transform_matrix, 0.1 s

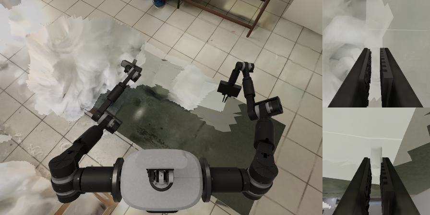R 565 -462 139, -45 11 -89, -39 -92 8, 8. L 835 217 185, 63 0 -78, -35 -89 -28, 8. Camera -30 -4 1414, 39 1 -92, 0 -100 -1
right matrix: 0.805 -0.391 -0.446 0.565 -0.385 -0.917 0.110 -0.462 -0.452 0.083 -0.888 0.139; gripper: 0.008
left matrix: 0.697 -0.350 0.626 0.835 -0.448 -0.894 -0.001 0.217 0.560 -0.280 -0.780 0.185; gripper: 0.008

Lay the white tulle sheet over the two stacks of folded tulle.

right matrix: 0.833 -0.376 -0.406 0.564 -0.313 -0.925 0.214 -0.465 -0.456 -0.051 -0.889 0.106; gripper: 0.000
left matrix: 0.729 -0.371 0.576 0.840 -0.378 -0.919 -0.113 0.228 0.571 -0.136 -0.810 0.152; gripper: 0.000
